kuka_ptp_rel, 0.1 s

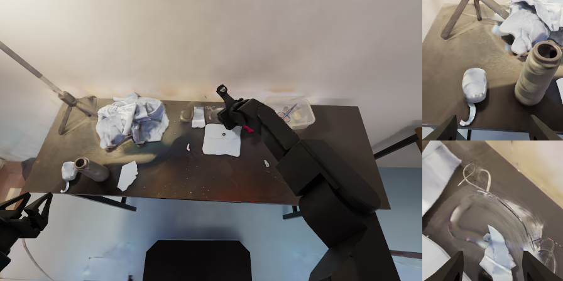R joints -55 22 66 -47 -55 18 38, 628 -133 32, 45 39 -81, 66 -75 1, 45. L joints -31 -44 7 129 40 22 -33, 308 357 149, 87 1 -50, 1 -100 0, 55. Camera 229 -97 659, 43 2 -90, 1 -100 -2

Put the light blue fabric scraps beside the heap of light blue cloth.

R: PTP_REL {A1 0.17, A2 -0.17, A3 0.11, A4 0.65, A5 0.13, A6 0.06, A7 -0.40}
R: GRIP(46.4)
L: GRIP(55.7)
